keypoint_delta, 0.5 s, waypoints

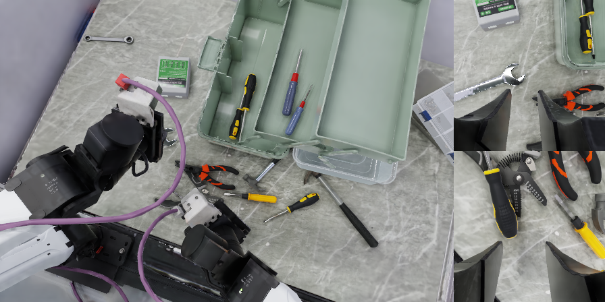R -5 698 -19, -24 82 52, 74 -19 65, 46. L -139 581 170, 28 64 72, 95 -6 -32, 29. Camera 763, 1 98 21, 100 -1 0

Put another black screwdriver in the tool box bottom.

R487494502487499488489501500 L489518502492508500483502501
